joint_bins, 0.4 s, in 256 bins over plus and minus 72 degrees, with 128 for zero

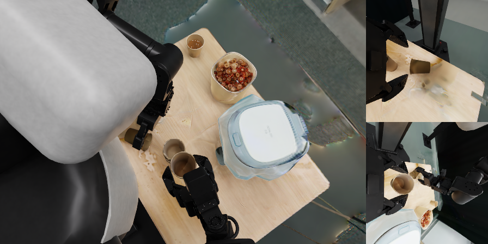R joints 23 -65 24 -143 -16 27 27, 197 -55 267, 13 75 -64, 99 -17 0, 70. L joints -38 35 -75 -98 -106 -80 -8, 148 104 87, -39 -15 -91, 77 49 -41, 92. Camera 130 -164 1041, 16 25 -95, 83 -55 0

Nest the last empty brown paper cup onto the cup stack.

112 145 145 127 139 146 132 160 131 127 132 126 134 125 113 254
